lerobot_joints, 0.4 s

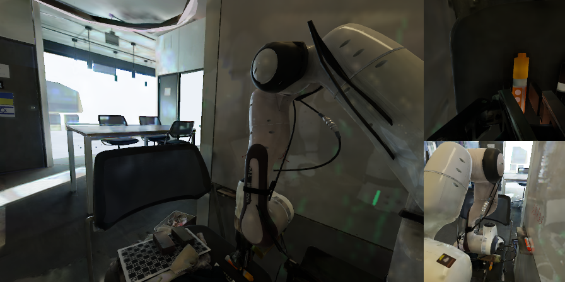R joints -9 42 -6 -146 -13 190 2, 374 -96 -11, 0 -2 -100, 5 100 -2, 28. Camera 105 390 535, 68 -72 -16, -72 -69 6
{"j1.pos": -9.5, "j2.pos": 41.9, "j3.pos": -6.3, "j4.pos": -146.3, "j5.pos": -13.3, "j6.pos": 189.5, "j7.pos": 1.7, "grip.pos": 31}

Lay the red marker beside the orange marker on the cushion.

{"j1.pos": -0.4, "j2.pos": 26.2, "j3.pos": -14.8, "j4.pos": -152.1, "j5.pos": -13.7, "j6.pos": 179.6, "j7.pos": 1.9, "grip.pos": 31}
